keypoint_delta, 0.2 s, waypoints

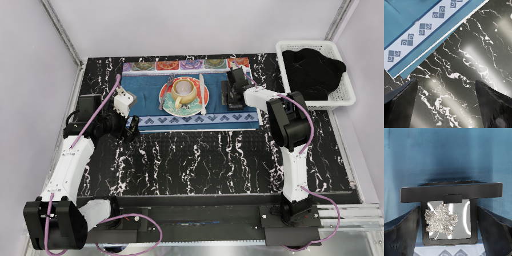R 160 956 689, 1 76 65, 100 -3 2, 69. L -237 808 474, 48 66 58, 78 -1 -63, 71. Camera 982, -2 87 50, 100 3 0

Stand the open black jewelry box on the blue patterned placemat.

R497503516507491509484494508 L501500499496500505502499498
